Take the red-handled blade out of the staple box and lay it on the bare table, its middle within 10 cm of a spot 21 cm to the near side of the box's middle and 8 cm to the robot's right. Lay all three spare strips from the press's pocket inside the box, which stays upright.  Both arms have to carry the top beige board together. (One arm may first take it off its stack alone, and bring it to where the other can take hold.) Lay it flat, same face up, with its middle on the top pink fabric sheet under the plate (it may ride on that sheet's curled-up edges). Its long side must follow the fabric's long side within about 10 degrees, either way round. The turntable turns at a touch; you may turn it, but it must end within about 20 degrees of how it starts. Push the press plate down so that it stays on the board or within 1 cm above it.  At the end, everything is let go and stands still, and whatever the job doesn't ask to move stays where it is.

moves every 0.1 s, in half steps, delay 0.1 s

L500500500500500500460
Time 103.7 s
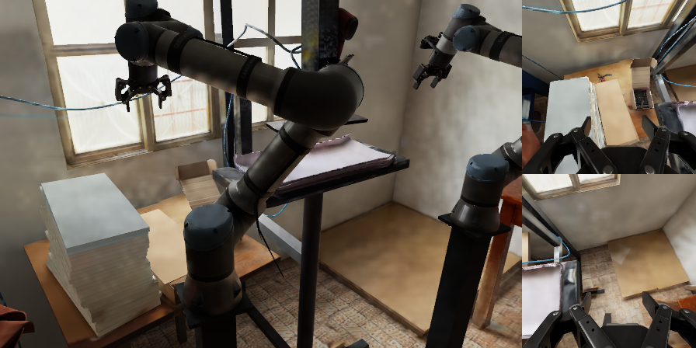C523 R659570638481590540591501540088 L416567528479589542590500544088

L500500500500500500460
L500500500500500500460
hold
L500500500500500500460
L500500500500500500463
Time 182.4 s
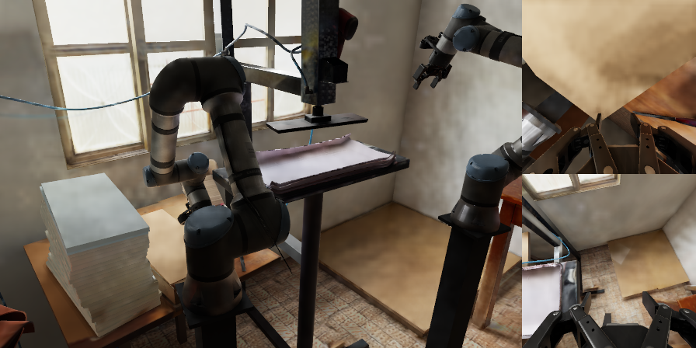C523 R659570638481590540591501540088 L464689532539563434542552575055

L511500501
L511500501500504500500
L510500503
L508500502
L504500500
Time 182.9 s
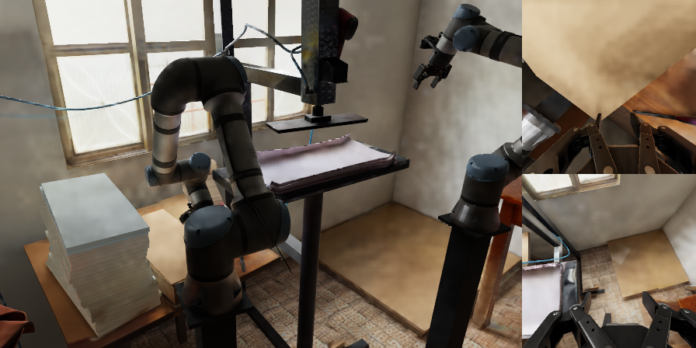C523 R659570638481590540591501540088 L466689532539564433543552574055

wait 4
L502498501
L502496501
L500492500
L500490500
L491492500501498498500
L482494500501494498500
L474496498500492500500
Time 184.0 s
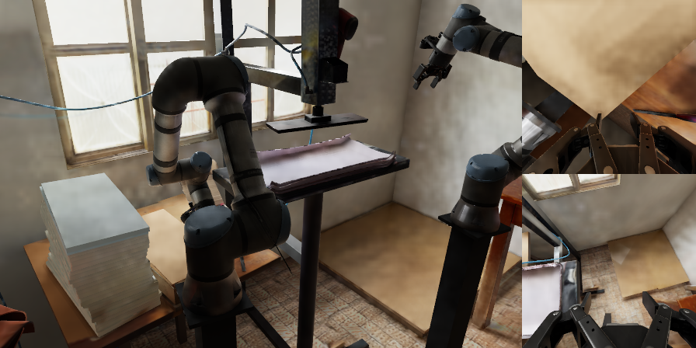C523 R659570638481590540591501540088 L466689532538563433543552574054

L470498499500490500500
L474498498500490500500
L474498498500490500500
L474498498500490500500
L476498499500492500500
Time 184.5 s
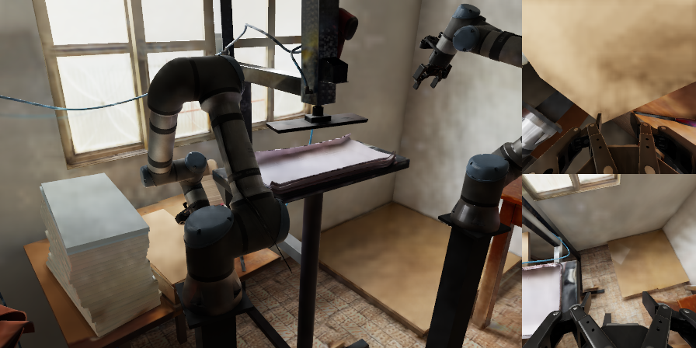C523 R659570638481590540591501540088 L462689532541563435540552576054

L480500499500494500500
L487502500
L491504500
L496506500
L496508500
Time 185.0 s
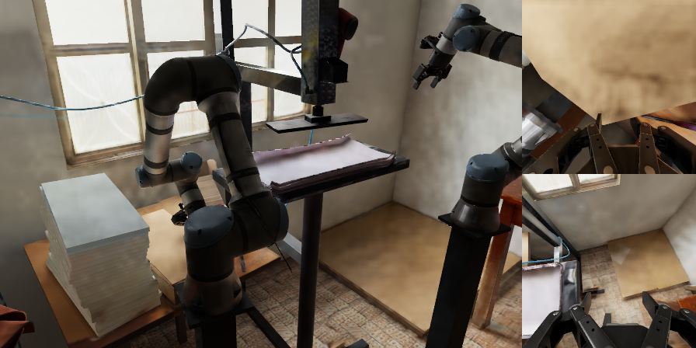C523 R659570638481590540591501540088 L460689532543563436538552577054

L498506499
L500504500
L504504500500502500500
L508502502
L511502501
L511502501
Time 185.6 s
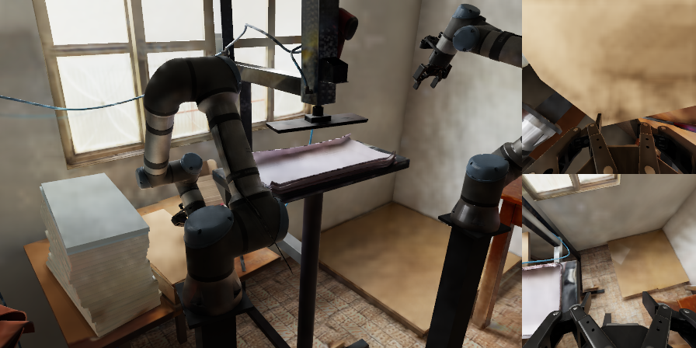C523 R659570638481590540591501540088 L460689532543564436538552577054

L511502501500504500500
L511500501
L509500500
L509500500
L509500500
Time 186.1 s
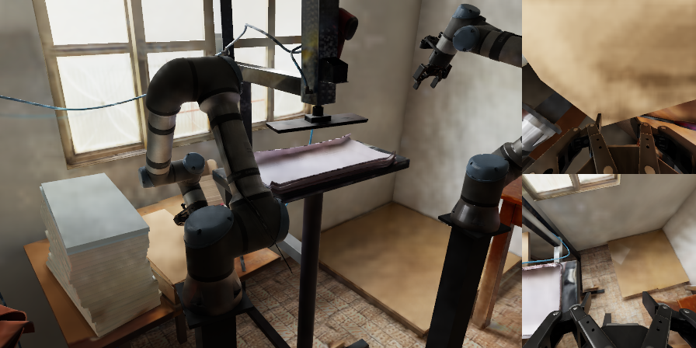C523 R659570638481590540591501540088 L462689532542564435540552576055

L509500500500502500500
L509500500
L509500500
L509500500500504500500
L508500502
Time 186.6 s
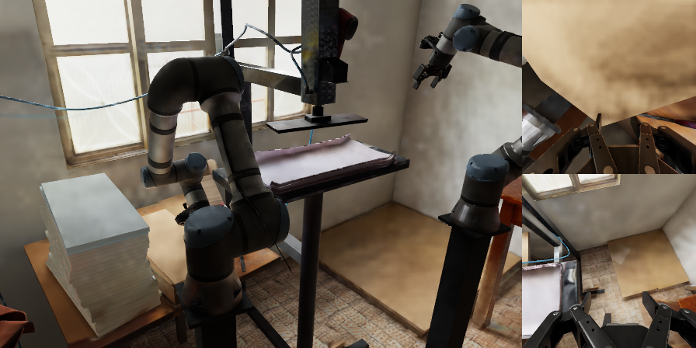C523 R659570638481590540591501540088 L463689532541564435540552576055

L506500501
L506500501
L506500501
L508500502500502500500
L506500501
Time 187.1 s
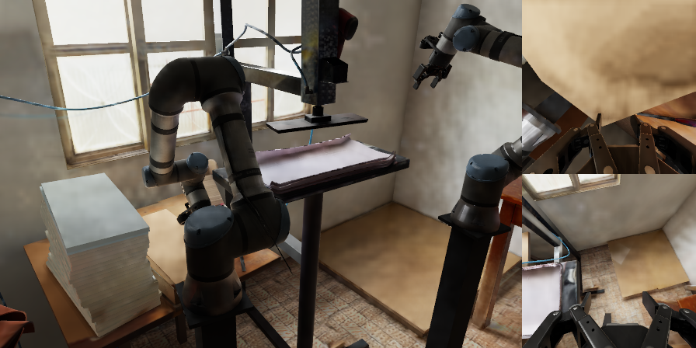C523 R659570638481590540591501540088 L464689532540564434542552575054

L506500501
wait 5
L500496500
L500492500
L496492503500504500500
L494492504500506500500
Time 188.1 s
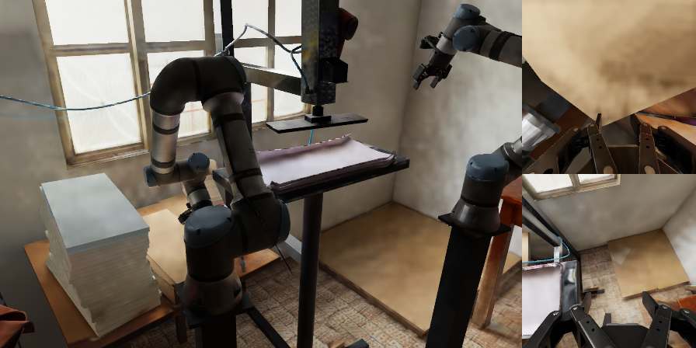C523 R659570638481590540591501540088 L465689532539564434542552575054

L488494507500512500500
L480494510500518500500
L476496513499520497500
L476496513499522497500
L479498512499518497500
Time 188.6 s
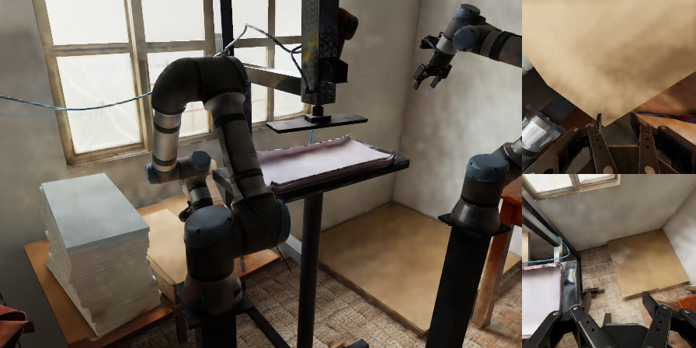C523 R659570638481590540591501540088 L463688533535564431547551572054

L480498510498518499500
L481498511498516499500
L482498509498516499500
L486498506500512500500
L486498506500512500500
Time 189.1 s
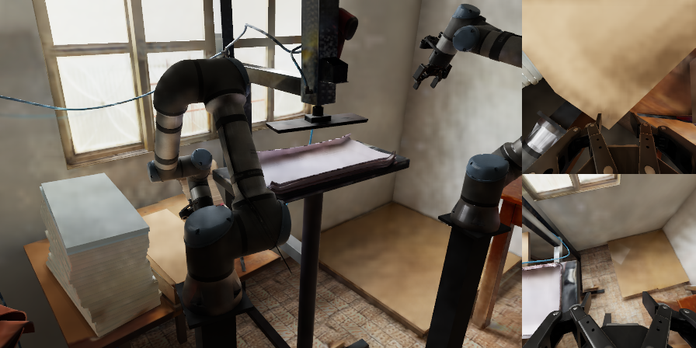C523 R659570638481590540591501540088 L460688535529563428554551567054

L488498507500512500500
L488500507500512500500
L488500505498510499500
L488500505498510499500
L488500505498508499500
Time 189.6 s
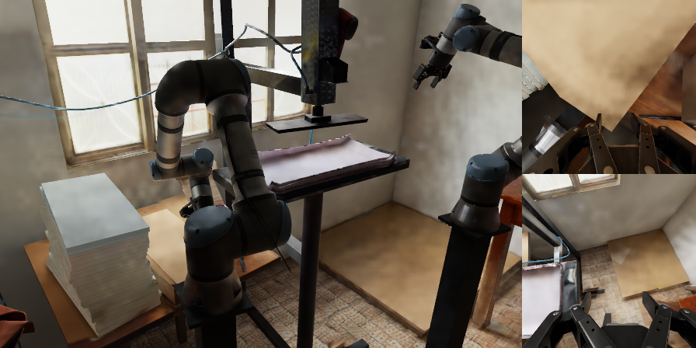C523 R659570638481590540591501540088 L458688536525563426558551563054

L491498505500508500500
L491498505500508500500
L491498505500508500500
L491500505500508500500
L491500505500508500500
